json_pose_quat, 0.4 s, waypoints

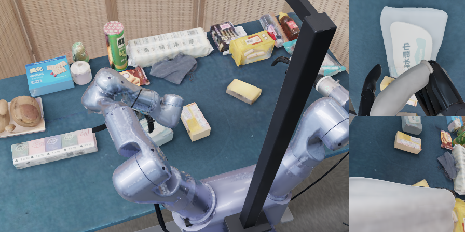R 376 -324 195, 17 71 -68, 91 15 39, 97, tips -34 77 130, -50 160 130, -43 84 83, -61 79 76, -72 80 61. L 404 141 91, -15 -30 -94, 94 24 -23, 92, tips 20 78 134, 31 158 140, 29 76 82, 46 81 73, 59 83 56. Camera -413 278 1258, 56 -17 -81, -28 -96 0
{"right": {"position": [0.376, -0.324, 0.195], "rotation": [0.153, -0.535, -0.744, -0.370], "gripper": 0.097, "thumb": [-0.034, 0.077, 0.130], "index": [-0.050, 0.160, 0.130], "middle": [-0.043, 0.084, 0.083], "ring": [-0.061, 0.079, 0.076], "little": [-0.072, 0.080, 0.061]}, "left": {"position": [0.404, 0.141, 0.091], "rotation": [0.033, 0.593, 0.787, -0.168], "gripper": 0.092, "thumb": [0.020, 0.078, 0.134], "index": [0.031, 0.158, 0.140], "middle": [0.029, 0.076, 0.082], "ring": [0.046, 0.081, 0.073], "little": [0.059, 0.083, 0.056]}}

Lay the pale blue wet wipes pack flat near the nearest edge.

{"left": {"position": [0.401, 0.140, 0.059], "rotation": [0.032, 0.592, 0.787, -0.170], "gripper": 0.097}}
